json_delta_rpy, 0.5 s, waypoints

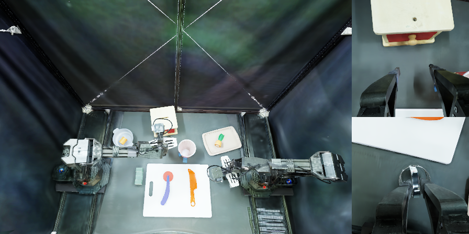R -3 -240 93, -10 34 -93, 96 27 -1, 10. L 177 64 134, 58 -3 -81, 13 -98 13, 44. Camera -165 8 1134, 44 -1 -90, 2 -100 2

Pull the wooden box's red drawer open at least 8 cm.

{"right": {"position": {"x": 32.2, "y": 26.7, "z": 59.1}, "rotation": {"roll": 0.7, "pitch": -0.1, "yaw": -1.3}, "grip": 0.00}, "left": {"position": {"x": 26.5, "y": -1.1, "z": 1.2}, "rotation": {"roll": -0.5, "pitch": 2.2, "yaw": 2.2}, "grip": 0.74}}
